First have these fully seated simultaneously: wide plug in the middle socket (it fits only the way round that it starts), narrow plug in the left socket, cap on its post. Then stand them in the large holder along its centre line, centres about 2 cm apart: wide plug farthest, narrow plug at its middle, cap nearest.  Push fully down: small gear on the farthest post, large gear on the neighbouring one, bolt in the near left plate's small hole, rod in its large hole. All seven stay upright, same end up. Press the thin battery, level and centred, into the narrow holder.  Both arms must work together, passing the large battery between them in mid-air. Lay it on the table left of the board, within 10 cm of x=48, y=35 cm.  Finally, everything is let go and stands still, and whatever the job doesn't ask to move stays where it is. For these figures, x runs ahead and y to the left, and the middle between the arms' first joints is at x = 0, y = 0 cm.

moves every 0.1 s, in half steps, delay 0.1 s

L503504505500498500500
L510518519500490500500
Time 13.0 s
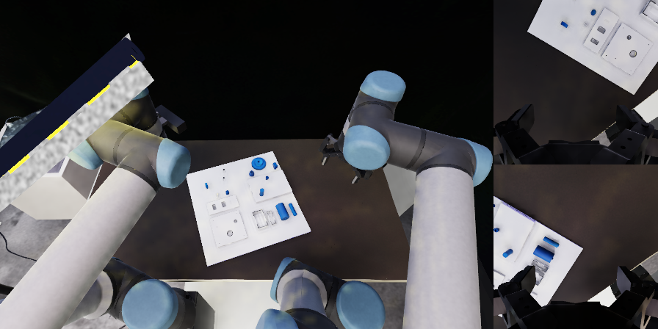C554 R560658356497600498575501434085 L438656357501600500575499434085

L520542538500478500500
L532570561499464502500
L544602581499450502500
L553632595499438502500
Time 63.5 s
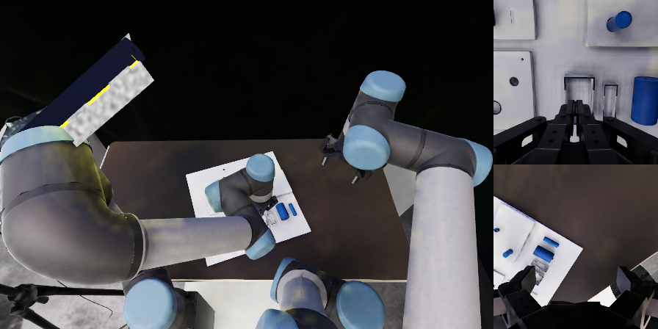C554 R560658356497600498575501434085 L506718350500600500595500531003

L509502486
L502502491
L500502494
L498502496
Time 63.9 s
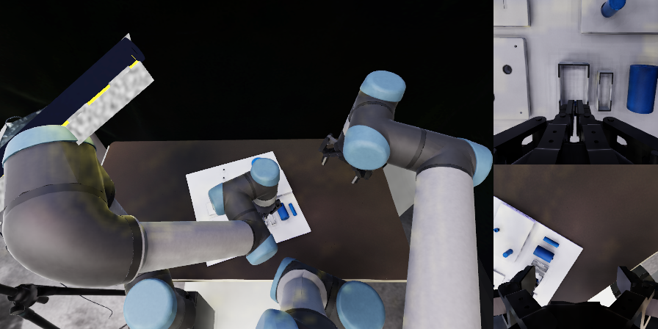C554 R560658356497600498575501434085 L508718347501600500595500531003

hold
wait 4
L499504502
L499508502
L500512500
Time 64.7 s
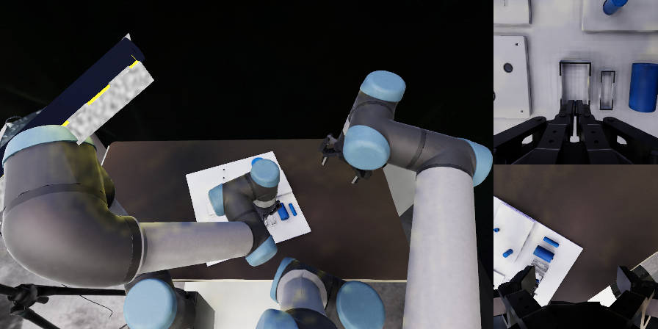C554 R560658356497600498575501434085 L508718347500600500595500531003

L500516500
L500518500
L499518502
L499520502
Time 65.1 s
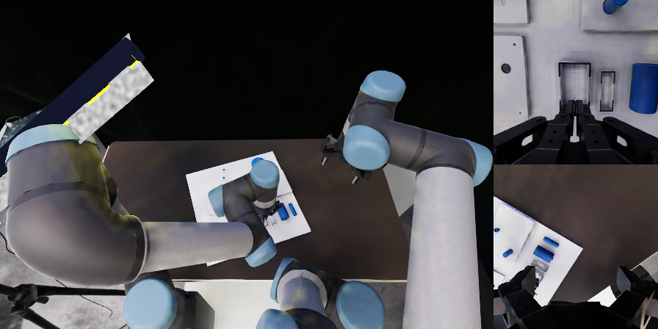C554 R560658356497600498575501434085 L508720347501600500595499531003

L497520500
L497520500
L497520500
L497520500
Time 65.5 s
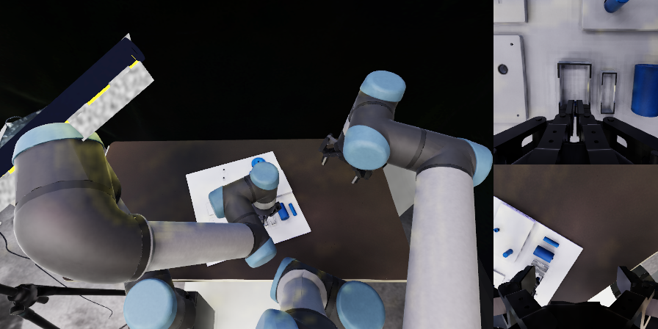C554 R560658356497600498575501434085 L508721347501600500595499531003

L500518500
L500516500
L500512500
L499510502
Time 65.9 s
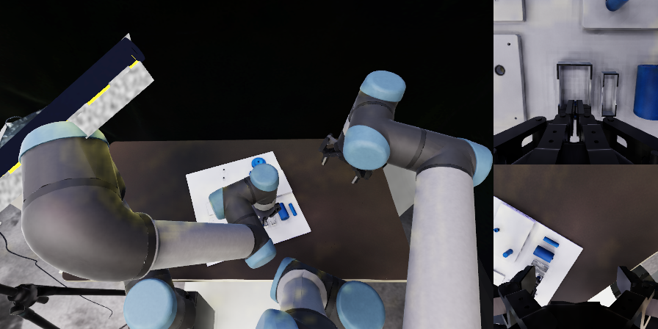C554 R560658356497600498575501434085 L508723347501600500595499531003

L497510500
L497508500
L497508500
L497508500
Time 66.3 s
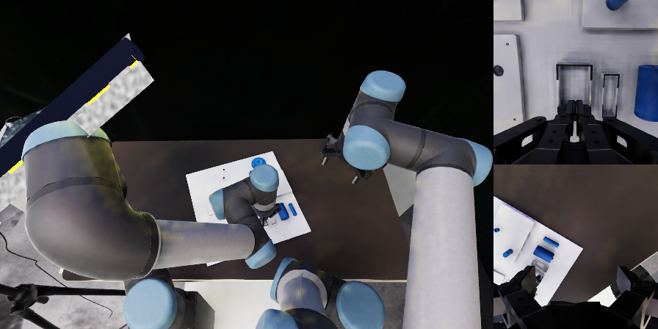C554 R560658356497600498575501434085 L508724347501600500595499531003

L499506502
L500506500
L500504500500500503514
L500504500502500501507
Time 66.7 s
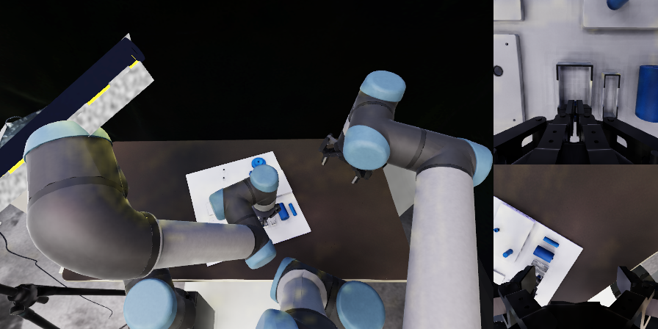C554 R560658356497600498575501434085 L508725347500600500595500531003

L500502500502500501507
L500500500500500500507
L500494500
L500488500
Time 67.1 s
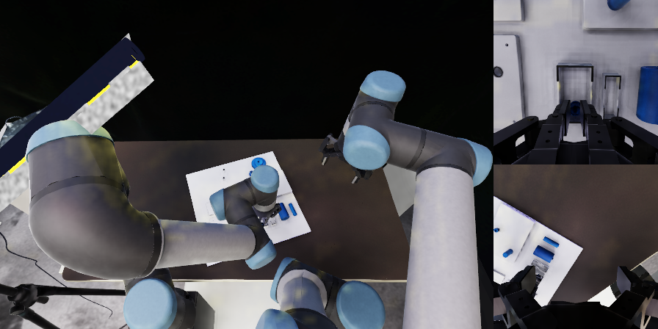C554 R560658356497600498575501434085 L508725347500600500595500531010

L500482500
L500476500
L503478500
L503482500
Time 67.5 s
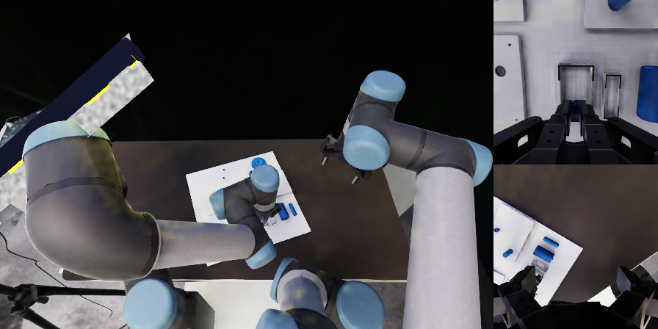C554 R560658356497600498575501434085 L507724347499600500595501531010

L503488500500500500522
L503490500501500498522
L503492500501500498522
L502494501501500498522
